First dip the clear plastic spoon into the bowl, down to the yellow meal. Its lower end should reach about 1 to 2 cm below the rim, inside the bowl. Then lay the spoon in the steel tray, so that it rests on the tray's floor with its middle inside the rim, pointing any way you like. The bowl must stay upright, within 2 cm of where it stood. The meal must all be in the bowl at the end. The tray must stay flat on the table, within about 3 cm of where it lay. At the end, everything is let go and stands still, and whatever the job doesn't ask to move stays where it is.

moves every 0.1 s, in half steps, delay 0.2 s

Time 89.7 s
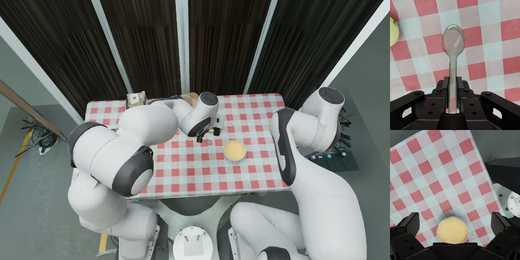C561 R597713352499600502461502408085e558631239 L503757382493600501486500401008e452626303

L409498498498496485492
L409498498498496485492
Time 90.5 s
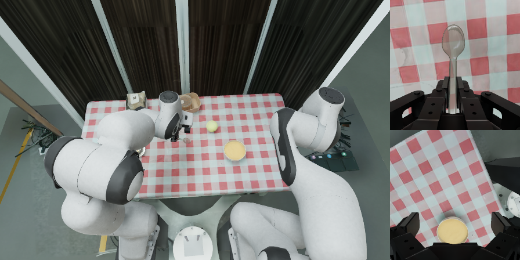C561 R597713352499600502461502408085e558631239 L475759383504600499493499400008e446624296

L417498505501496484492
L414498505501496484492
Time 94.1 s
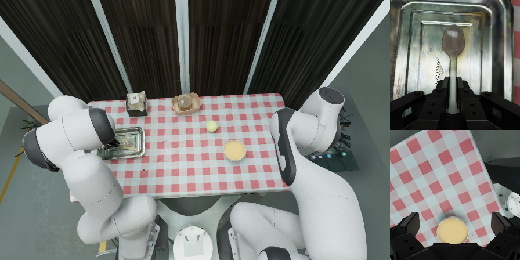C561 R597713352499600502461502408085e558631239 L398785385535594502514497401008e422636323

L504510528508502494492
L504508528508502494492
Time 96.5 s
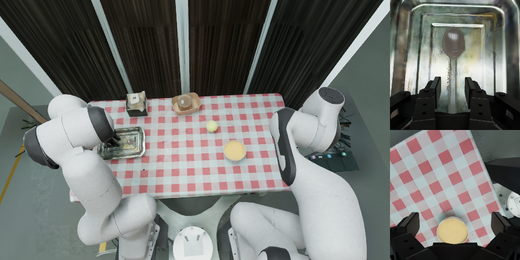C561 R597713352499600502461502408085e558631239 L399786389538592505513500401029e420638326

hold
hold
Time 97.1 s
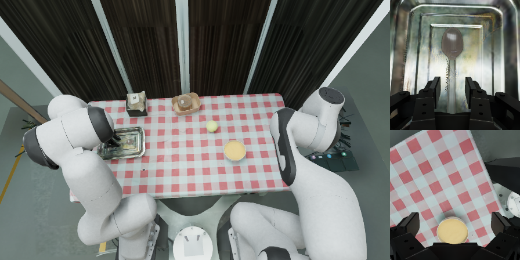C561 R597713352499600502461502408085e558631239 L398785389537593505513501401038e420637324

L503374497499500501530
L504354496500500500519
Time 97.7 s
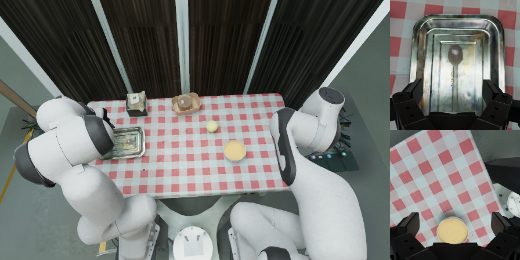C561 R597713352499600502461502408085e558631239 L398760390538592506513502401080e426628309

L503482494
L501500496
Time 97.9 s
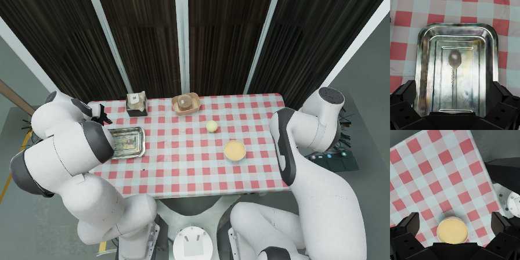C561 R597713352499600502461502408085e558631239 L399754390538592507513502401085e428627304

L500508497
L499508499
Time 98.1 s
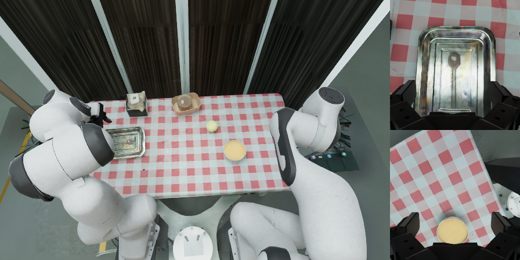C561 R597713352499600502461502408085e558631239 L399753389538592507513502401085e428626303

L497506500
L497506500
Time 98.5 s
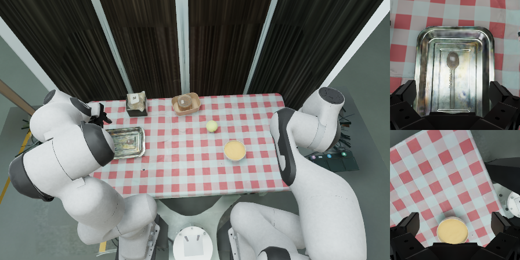C561 R597713352499600502461502408085e558631239 L399753389538592506513501401085e428626303

L497504503
L496504504
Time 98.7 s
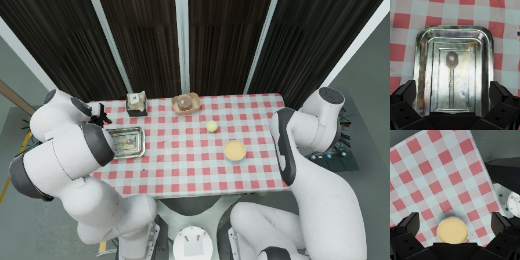C561 R597713352499600502461502408085e558631239 L399753389537593505513500401085e428626303

L496504504
L496504504
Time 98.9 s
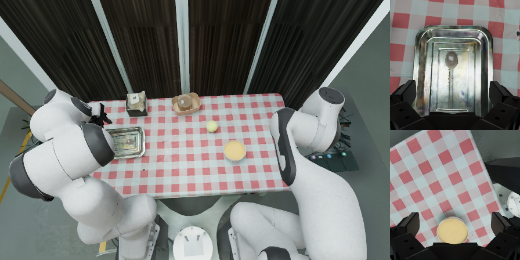C561 R597713352499600502461502408085e558631239 L399754388537593505513500401085e428626303

L497502506
L497502506
L499500504
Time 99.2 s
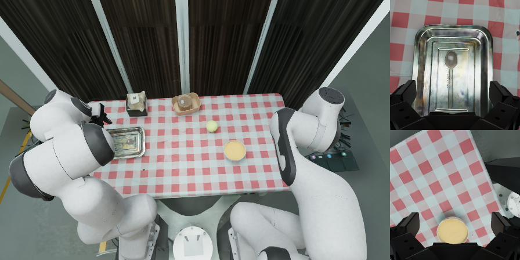C561 R597713352499600502461502408085e558631239 L399754388537593505513500401085e428626304

hold
hold
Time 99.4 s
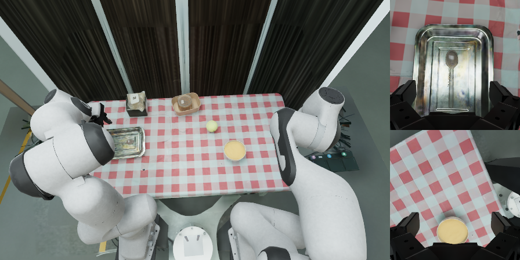C561 R597713352499600502461502408085e558631239 L399754389537593505513500401085e428627304

hold
hold
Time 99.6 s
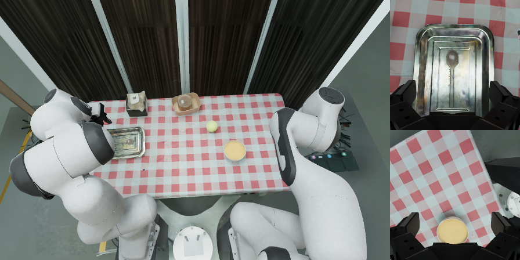C561 R597713352499600502461502408085e558631239 L399754389537593505513500401085e428627304

hold
hold
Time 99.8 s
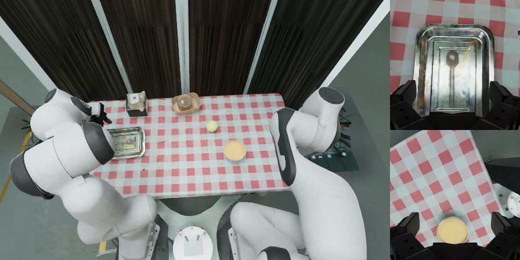C561 R597713352499600502461502408085e558631239 L399754389537593504513500401085e428627304

hold
hold
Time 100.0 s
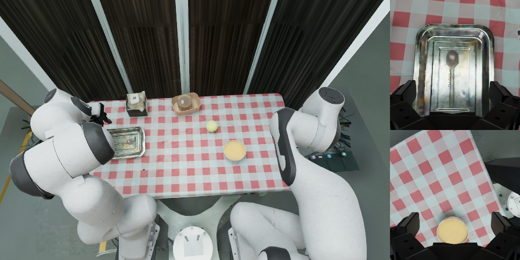C561 R597713352499600502461502408085e558631239 L399754389538593504513500401085e428627304

hold
hold
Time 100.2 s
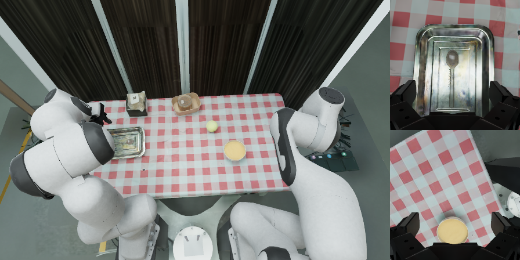C561 R597713352499600502461502408085e558631239 L399754389538593504513500401085e428627304

hold
hold
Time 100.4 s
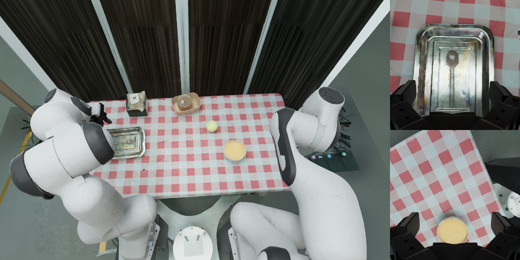C561 R597713352499600502461502408085e558631239 L399754389538593504513500401085e428627304

hold
hold
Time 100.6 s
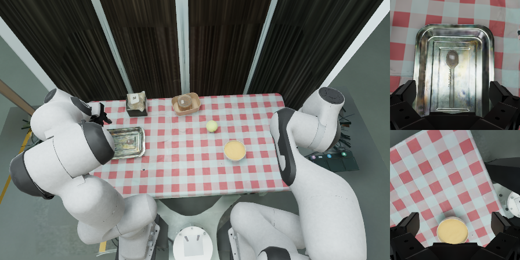C561 R597713352499600502461502408085e558631239 L399754389538593504513500401085e428627304

done
